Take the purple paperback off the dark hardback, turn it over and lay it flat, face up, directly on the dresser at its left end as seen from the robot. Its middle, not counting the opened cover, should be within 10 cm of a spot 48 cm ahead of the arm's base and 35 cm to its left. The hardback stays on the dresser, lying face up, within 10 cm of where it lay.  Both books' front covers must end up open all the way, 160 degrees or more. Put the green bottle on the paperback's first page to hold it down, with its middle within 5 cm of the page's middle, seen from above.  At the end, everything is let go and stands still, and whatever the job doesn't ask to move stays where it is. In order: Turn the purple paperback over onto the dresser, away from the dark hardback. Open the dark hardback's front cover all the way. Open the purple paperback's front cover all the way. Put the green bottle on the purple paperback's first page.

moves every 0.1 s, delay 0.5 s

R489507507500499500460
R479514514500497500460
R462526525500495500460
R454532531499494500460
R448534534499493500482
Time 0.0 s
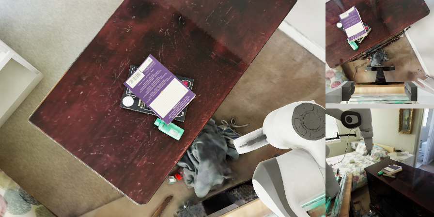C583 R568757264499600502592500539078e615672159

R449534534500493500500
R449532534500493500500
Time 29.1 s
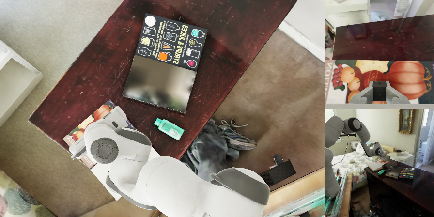C583 R447829274476592530575498566000e534710217

R546474499494493494540
R558486498493491492540
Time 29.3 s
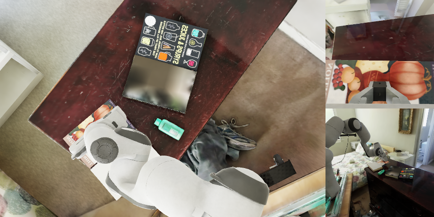C583 R447829274476592530575498566000e534710217

R563501499492490492540
R561502499493490492527
R560501496492490492511
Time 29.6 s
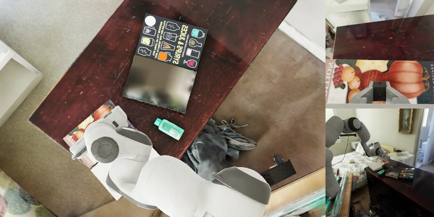C583 R448828274476593529574499567000e535709217

R561500497493491492506
R559501498493491493500
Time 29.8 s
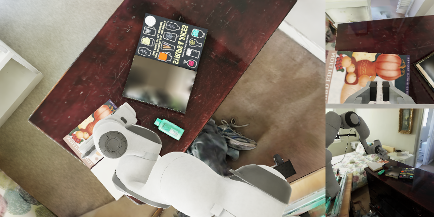C583 R460821274480595523570497571019e543699220

R556501498493491493500
R541501497495494494500
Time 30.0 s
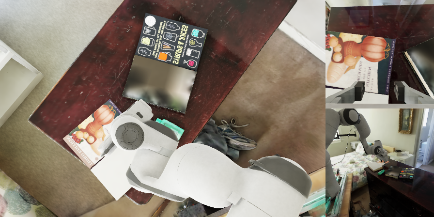C583 R473822274484597517565497576049e550694224

R529499498496496496500
R511499498498497498500
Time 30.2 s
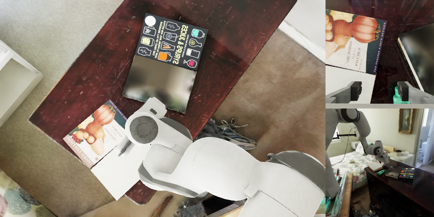C583 R486822273490599511559497581056e557690226

R504499499
hold
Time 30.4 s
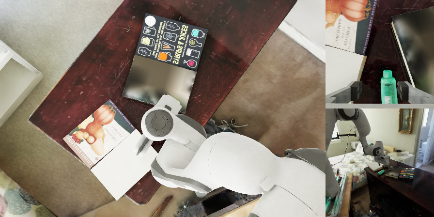C583 R496822274493600507555498584056e561687227

hold
hold
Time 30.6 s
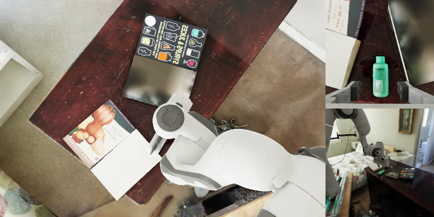C583 R507823273498600502550499587056e566685228

hold
R500516500
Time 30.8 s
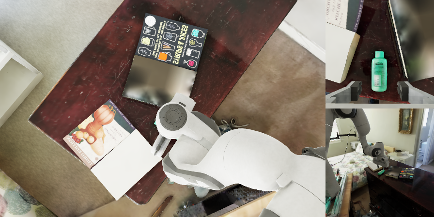C583 R509823273500600501548500587056e567684228

R499532500
R499540501
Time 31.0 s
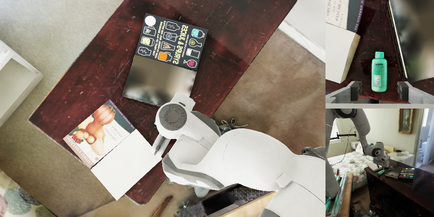C583 R509823273500600501548500588056e567684228

R498533501
R499517502
R499511501
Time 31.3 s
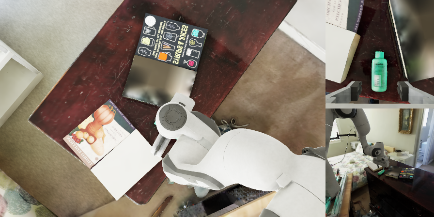C583 R509823273500600500548500588056e567685229

R500506501501500500472
R500502501501500500472
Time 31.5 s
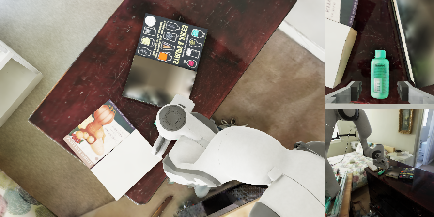C583 R509828272500600500548500588056e565687231

R499500501501500500486
R499500500500500500490
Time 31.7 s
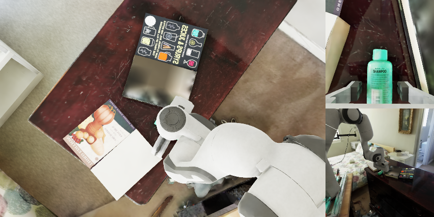C583 R509837272500600500548500588056e561693234

R500500501500500500490
R500500501500500500490
